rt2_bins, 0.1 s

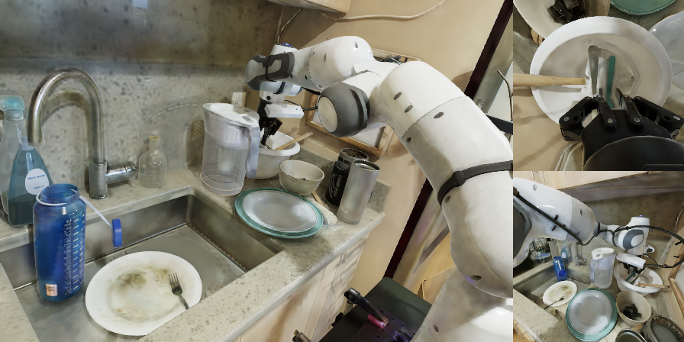R 760 -330 282, 14 -5 -99, 29 96 0, 34. Camera 40 518 661, 58 -70 -41, -71 -69 17

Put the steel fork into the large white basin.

0 128 128 128 128 128 128 157
